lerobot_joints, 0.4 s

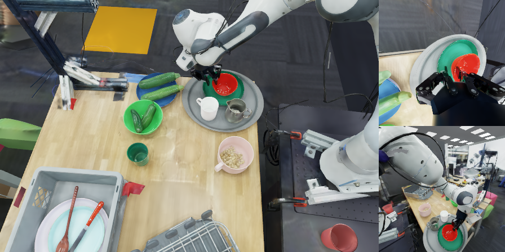R joints -59 53 32 -94 -40 113 -97, 473 -337 46, -38 2 -92, -92 2 38, 32. Camera 480 323 909, 6 -45 -89, -99 -14 0
{"j1.pos": -58.7, "j2.pos": 53.4, "j3.pos": 32.2, "j4.pos": -93.5, "j5.pos": -40.3, "j6.pos": 113.5, "j7.pos": -96.9, "grip.pos": 36}

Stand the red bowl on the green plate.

{"j1.pos": -58.8, "j2.pos": 53.1, "j3.pos": 32.4, "j4.pos": -93.7, "j5.pos": -40.2, "j6.pos": 112.8, "j7.pos": -96.6, "grip.pos": 36}
